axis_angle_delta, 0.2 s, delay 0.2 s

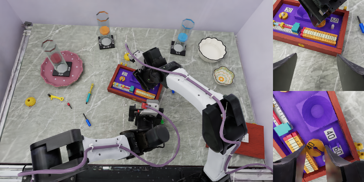R 393 -62 54, 34 34 -87, 71 -70 1, 32. L 274 -55 81, 96 -4 -26, -4 -100 -1, 74. Camera 11 12 851, 40 -4 -92, 1 -100 5

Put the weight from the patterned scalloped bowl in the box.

right position: 0.4 0.4 0.9; rotation: 0.63 -0.72 0.29 1.8; gripper: 1.8
left position: 0.0 0.0 0.0; gripper: 7.5
